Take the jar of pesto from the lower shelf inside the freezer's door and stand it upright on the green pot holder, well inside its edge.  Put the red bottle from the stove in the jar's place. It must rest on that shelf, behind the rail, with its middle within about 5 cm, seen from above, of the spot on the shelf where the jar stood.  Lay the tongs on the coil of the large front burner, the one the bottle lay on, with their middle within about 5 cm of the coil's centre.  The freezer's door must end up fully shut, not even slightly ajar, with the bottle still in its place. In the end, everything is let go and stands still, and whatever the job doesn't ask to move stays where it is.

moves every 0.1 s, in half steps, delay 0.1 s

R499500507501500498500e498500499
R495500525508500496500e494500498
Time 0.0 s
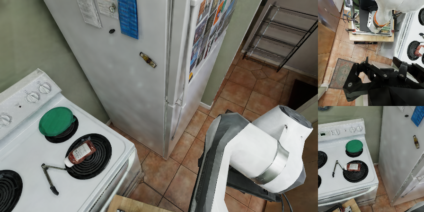C557 R548658278471594482406476526087e500588193

R489498554518500491500e487502497
R483496587528500485500e478504492
R471492614539500481500e468506489
R461488631546502479500e456510484
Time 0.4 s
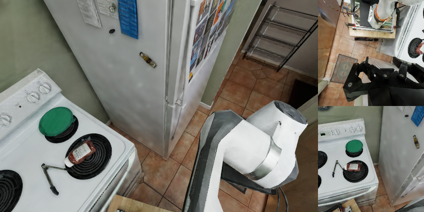C557 R547658286476596490405479522087e499588193

R454480641552506475500e445512478
R451470644557508475500e439516473
R447460643561510473500e433520471
R447452636561510473500e429522470
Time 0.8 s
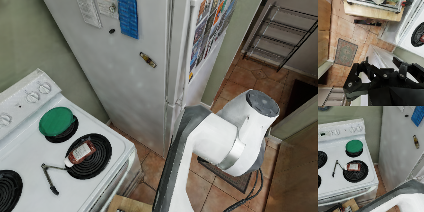C557 R541654310488598515403486517087e494589193

R448446623561512473500e429526470
R452442608560514474500e428526471
R456442591558514478500e429528473
R463446573552514478500e431528477
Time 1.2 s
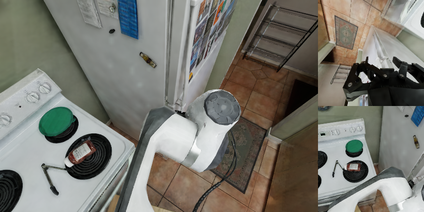C557 R532645331502590544402494517087e486591191

R473452555547514481500e437528479
R481458539540512483500e444526483
R488468524531512487500e453522485
R497478510523510491500e462520487
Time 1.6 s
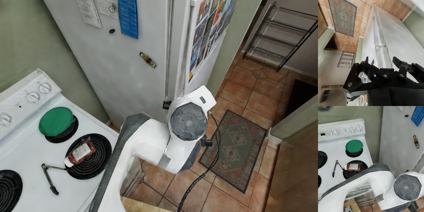C557 R526638342512577563402499519087e479593189

R503488500515508494500e472514490
R507494495510508498500
R508498494506506499500
R508498494504506498500
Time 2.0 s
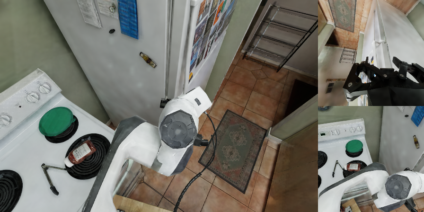C557 R525636343515572568402500521087e477594188

R507498495504506498500
R507498495504504498500
R505500494
R502500494
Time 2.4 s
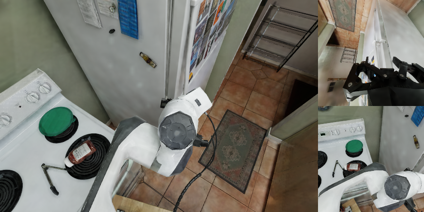C557 R526635343516571568403500522087e476595188

hold
hold
hold
hold
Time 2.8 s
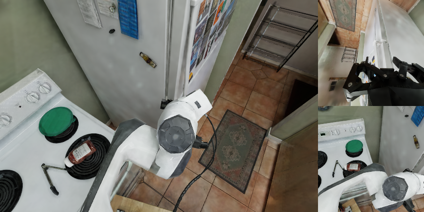C557 R526635342517571569403501523087e475596187

hold
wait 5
R506520521499500502460
R511540540499500502460
R517558558499500502460
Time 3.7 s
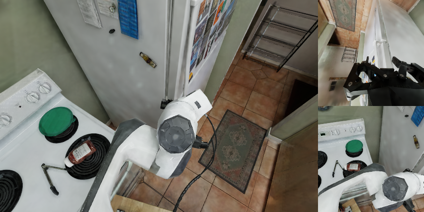C557 R526636343517571569403500523079e475595189

R520570566499500502460
R522568568499500502466
R519560562500498500476
R512546554498498499485
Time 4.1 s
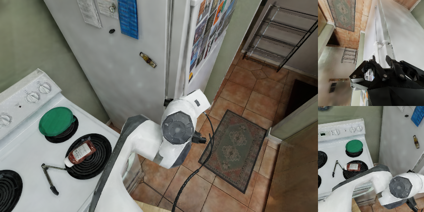C557 R529645351517571569403500525040e479591197

R505528541498496499495
R503518537
R503510534
R504508532
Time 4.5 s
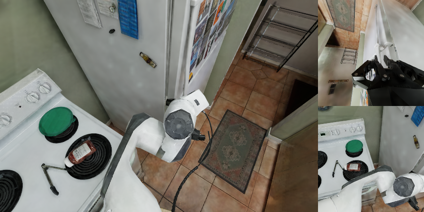C557 R530652355517571568403500525030e482588204

R503510531
R501510530
R501510530
R503508528
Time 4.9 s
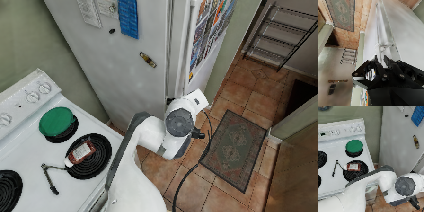C557 R531654358517571568403500525030e484587207

R503508528
R502502523
R500500518
R499496517
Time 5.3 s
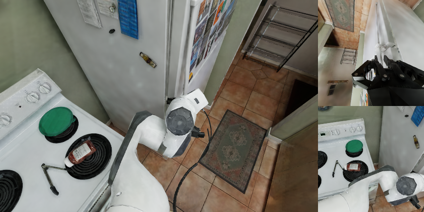C557 R531656360517571568403500525030e485587209

R499494514
R499494514
R500494513
R498496512
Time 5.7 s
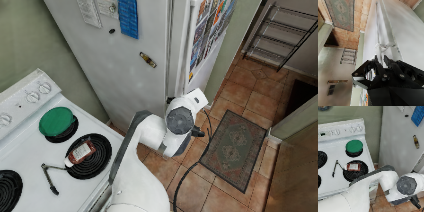C557 R531655360517571569403500524030e486586210

R499500507
hold
hold
hold
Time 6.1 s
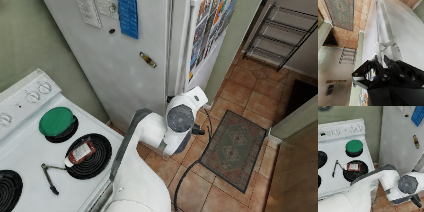C557 R531655362516571569403500523030e486586211

hold
hold
R500500497500502500470
R500500497500502500470
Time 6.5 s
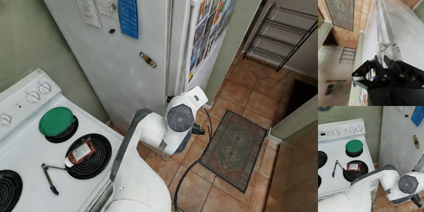C557 R531655362517571569403501523028e486586211

R500500497500502500473
R500498497500502503482
R497498497500502503483
R497498497500502503483
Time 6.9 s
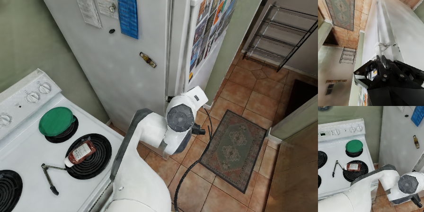C557 R531655362517571568403501523016e486586211

R497500497500502503483
hold
hold
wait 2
R507500495500498500490
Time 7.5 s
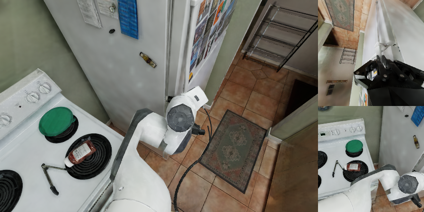C557 R531655362517571568403500524016e486586211

R515500492
R521500487
R530500483500494500490
R544500475500492500490
R560500469500492497490
R587500455500490497490
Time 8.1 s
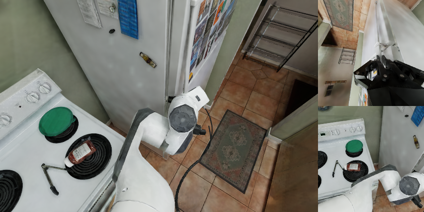C557 R531655362514571569402499521016e488586211

R611500444500490497490
R614500444500492497490
R632500438501494496490
R635500440502494494490
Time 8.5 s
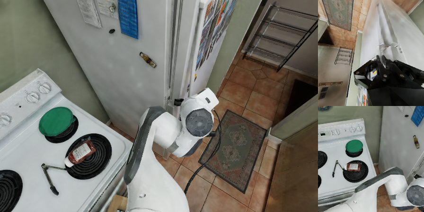C557 R539655357510572569401498516016e493585208

R618500452503488497490
R571500473503486497490
R557500482503484500490
R554500485502482501490
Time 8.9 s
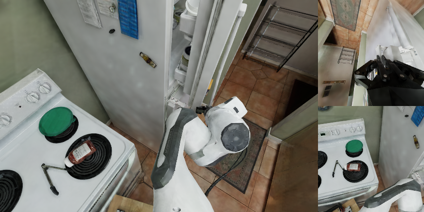C557 R559655349511572569401501515014e497585206

R565500481502480501490
R557500485502482501490
R565500484503482500490
R571500483503482500490
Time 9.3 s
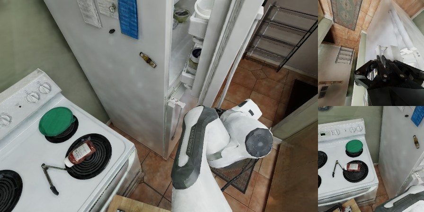C557 R568655346507572569400500509014e501585207

R582500482503482500490
R567500485503484500490
R574500486503484500490
R578500487503484500490
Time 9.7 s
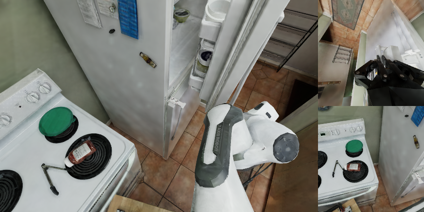C557 R579655344503572570400500504014e505585209

R590500486503482500490
R577500488503484500490
R583500491503484500490
R589500490503484500490
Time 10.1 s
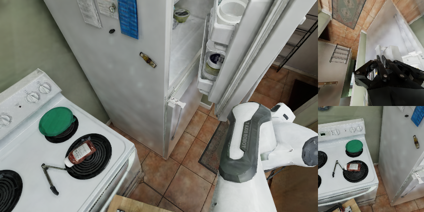C557 R590655342498572570400500498014e509584214

R599500491503484500490
R583500494503486500490
R590500494504486498490
R596500497503486497490
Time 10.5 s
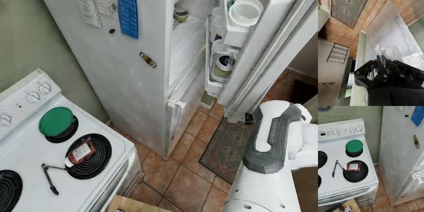C557 R600654340494572569400499492014e514585221

R606500497503484497490
R592500498503488497490
R598500501503488497490
R604500503503486497490
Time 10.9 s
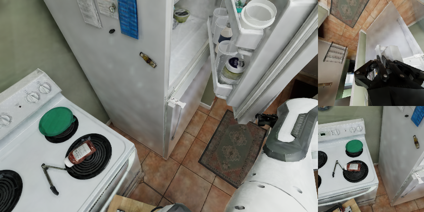C557 R611654339489572569401498487014e519587231

R614500503503484497490
R600500505504488495490
R606500507502486494490
R609500510502484494490
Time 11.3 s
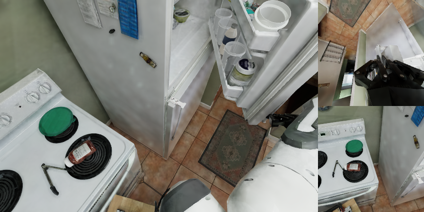C557 R623654339485571568402497481014e526591241

R612500512502482494490
R600502510502484494490
R594502513502486494490
R585502513502486494490
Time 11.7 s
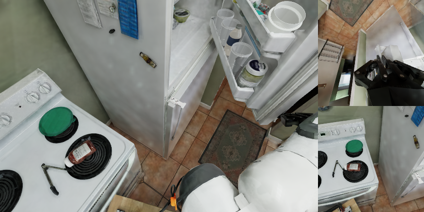C557 R634654340481571567403497476014e536598249

R577502514502488494490
R569502513504488495490
R561502511504490495490
R554502511504492495490
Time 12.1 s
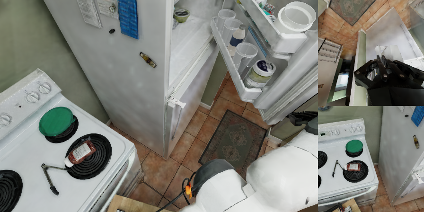C557 R642654341478572566404497472014e544605253

R546502510504492495490
R544502510504492495490
R541502510504494495490
R539504509505494497490
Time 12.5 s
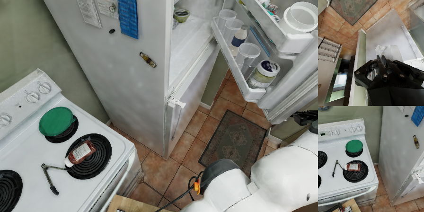C557 R646654342477572565405498469014e550609254

R534504510504496498490
R528504507504496498490
R523504506
R519504505
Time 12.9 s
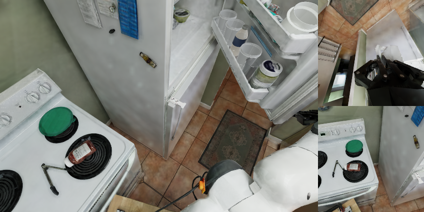C557 R649654342476572565405498467014e553613255

R516504506
R516504506
R515504504
R512504505
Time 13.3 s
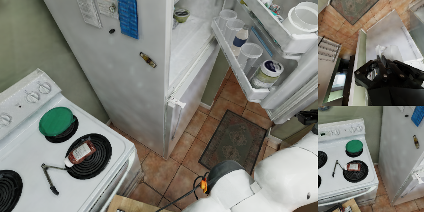C557 R650654342476572565406499467014e555614255

R506504502
R500504503
R499504502
R496504502
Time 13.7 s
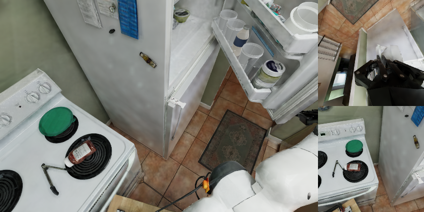C557 R651654343476571566406499467014e556615255

R496504502
R496504502
R496504502
R496504502
R496504502
R496504502
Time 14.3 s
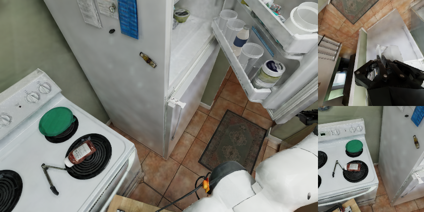C557 R651654343476571566406500467014e556615255

R496504502
R499504502500500500514
R499504502500500500508
R504482480500500500508
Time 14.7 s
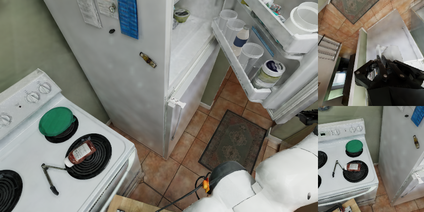C557 R651654343476571566406500466018e556615255

R510456456
R509424430500508500500
R506398411502514501500
R479396415502528501500
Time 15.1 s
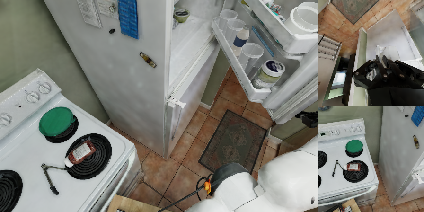C557 R653650338477570567406501467021e555614253

R450406425503542503500
R425424443505552504500
R403440454508558506500
R388454459511560509500
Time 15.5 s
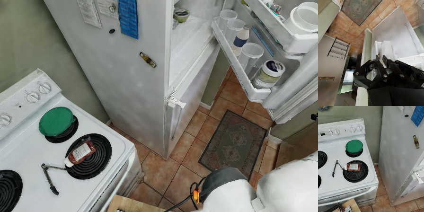C557 R652636329491570571401504483021e544601246

R382468454511560512500
R378476453514560511500
R378470459514558509500
R378456469516558506500
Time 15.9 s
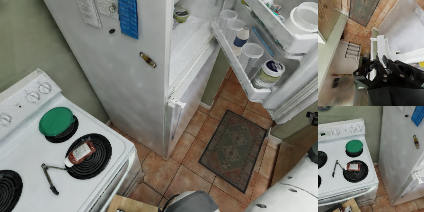C557 R640629326511567573401503512021e523588231

R380446473516558503500
R383438478518558500500
R388436482517558498500
R395436489517560496500
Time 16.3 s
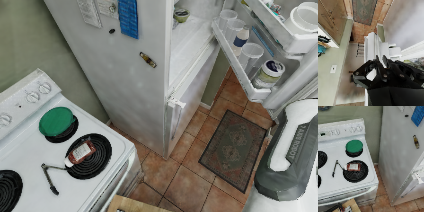C557 R624622327531563571408502538021e507584214

R404436496515562494500
R421440510516560493500
R437444520516558493500
R462456515512548495500
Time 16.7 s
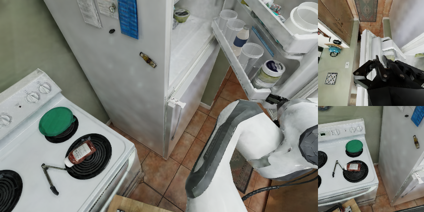C557 R608614331550559563421502561021e492585210

R474458525512546495500
R479454535514546493500
R485450540514544493500
R487444554514544493500
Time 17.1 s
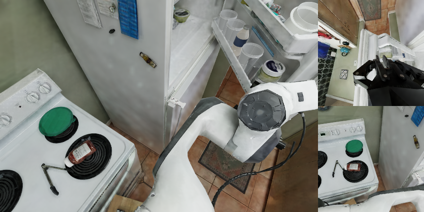C557 R601611338564556553434503575021e482587218

R489442561514544493500
R492440563511544493500
R498446543509534495500
R503448537509530495500
